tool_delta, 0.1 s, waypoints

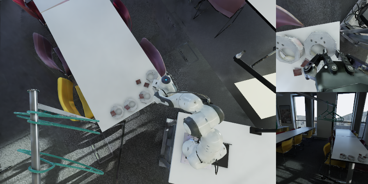R 205 1410 375, 1 100 0, 38 0 -93, 38. Camera 1442, 0 97 26, 100 0 0

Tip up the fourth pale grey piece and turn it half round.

R498506474500499500462
